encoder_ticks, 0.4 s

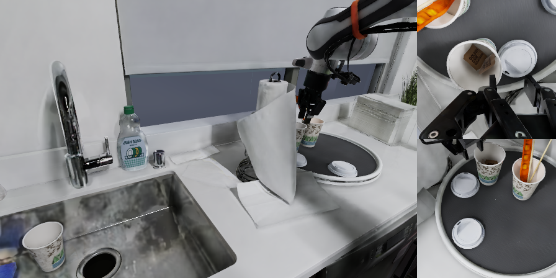R joints -2 28 -4 -89 5 124 -83, 718 -53 179, 11 3 -99, -96 26 -10, 38. Camera 123 563 437, 84 -35 -41, -37 -93 3
2029,2371,2005,1035,2103,3465,1108,38

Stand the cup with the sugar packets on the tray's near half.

2030,2375,2002,1041,2091,3470,1114,37
